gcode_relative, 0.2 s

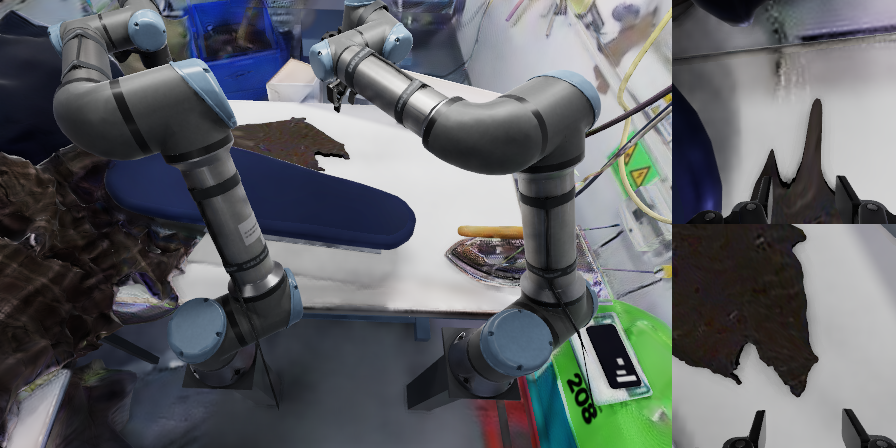R 666 38 190, -2 11 -99, 70 -71 -9, 55. L 670 542 187, -7 4 -100, 99 -8 -7, 46. Camera -187 40 953, 51 1 -86, 3 -100 1

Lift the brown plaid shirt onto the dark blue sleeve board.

T1 G91 G1 X11.8 Y16.4 Z-25.9 A-0.5 B1.7 C2.4 S55.2
T2 G91 G1 X12.1 Y7.7 Z-26.6 A-0.8 B1.5 C5.1 S47.2
